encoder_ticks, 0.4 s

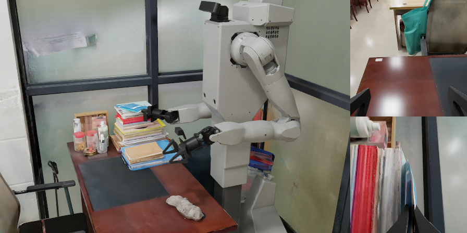R joints 30 2 -9 113 81 -41 -10, 383 -433 265, 64 -77 0, 0 0 100, 5. L joints -31 4 4 -125 4 25 1, 448 253 281, 93 0 -36, 0 -100 -1, 89. Camera 917 1640 1004, -32 -88 -34, -94 34 0
2389,2075,1949,3332,2974,1579,1940,5,1698,2095,2088,622,2096,2338,2059,89

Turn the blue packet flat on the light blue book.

2474,2021,1916,3390,2909,1701,1934,0,1698,2095,2088,622,2096,2338,2059,89
